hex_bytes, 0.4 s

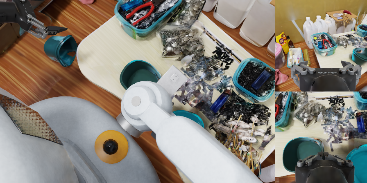R 58 876 313, 13 91 40, 74 19 -65, 3. L -204 763 500, 74 58 35, 43 0 -90, 102. Camera 930, 0 94 35, 100 0 0

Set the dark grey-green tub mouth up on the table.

82C7DF7DF815818802BF4800800800800800800000
